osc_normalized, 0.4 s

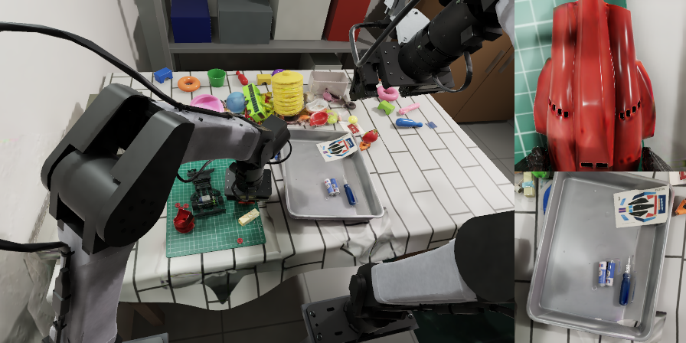R 280 -278 322, 48 -1 -88, -1 -100 1, 94. L 301 -64 18, 20 -4 -98, -18 -98 0, 48. Camera -67 27 578, 61 -18 -77, -20 -98 7

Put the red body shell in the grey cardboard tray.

[0.000, 0.000, 0.000, 0.000, 0.000, 0.000, -1.00, -0.021, 0.036, 0.201, 0.028, 0.022, -0.013, 0.21]
